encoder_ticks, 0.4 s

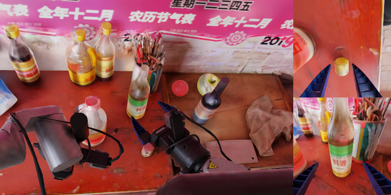R joints -19 -23 61 -92 65 33 1, 417 54 82, 84 49 -22, 50 -87 0, 101. L joints -44 81 -73 -121 53 55 127, 286 291 32, 14 -2 -99, -97 17 -15, 47. Camera 9 218 825, 52 -19 -83, -10 -98 16
1831,1785,2742,997,2783,2422,2060,101,1551,2970,1218,670,2649,2675,3491,47

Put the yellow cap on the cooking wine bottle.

1831,1785,2742,997,2783,2422,2060,102,1557,2947,1212,696,2636,2668,3492,46
